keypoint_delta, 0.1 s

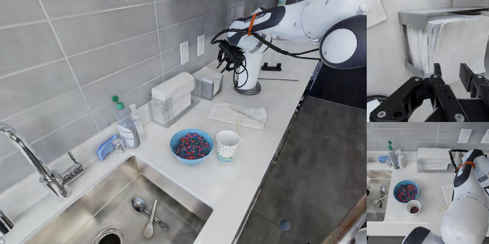R 194 406 959, -40 84 36, -63 -54 56, 32. Camera 584, -3 63 77, 100 4 0

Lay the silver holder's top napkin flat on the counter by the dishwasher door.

R498507502503504497497499503
